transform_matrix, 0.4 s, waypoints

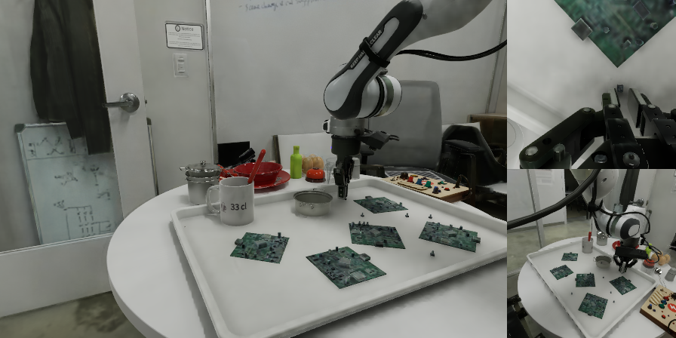R 696 -107 24, -1 0 -100, -49 87 0, 13. Camera 129 497 305, 84 -47 -25, -49 -87 -2
matrix: -0.874 -0.486 -0.007 0.696 -0.486 0.874 0.000 -0.107 0.006 0.003 -1.000 0.024; gripper: 0.013

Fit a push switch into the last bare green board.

matrix: -0.875 -0.485 -0.008 0.695 -0.485 0.875 -0.002 -0.109 0.009 0.002 -1.000 0.024; gripper: 0.000
